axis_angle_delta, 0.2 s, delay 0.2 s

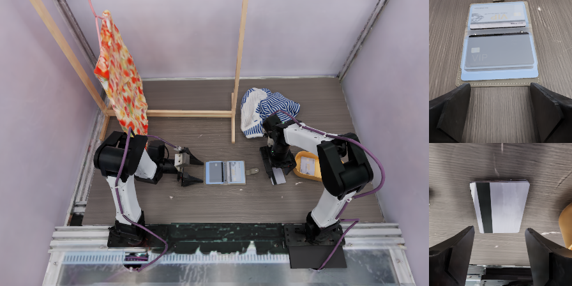R 232 -209 29, -1 -3 -100, 19 -98 3, 60. L 245 92 18, 0 -98 -18, -100 0 -2, 71. Camera -169 20 968, 50 1 -87, -1 -100 -2

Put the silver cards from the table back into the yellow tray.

right position: 0.3 0.1 -1.7; rotation: 0.26 -0.66 -0.71 1.1; gripper: 6.0
left position: 0.0 0.1 -0.3; rotation: 0.68 0.42 0.60 1.5; gripper: 7.0
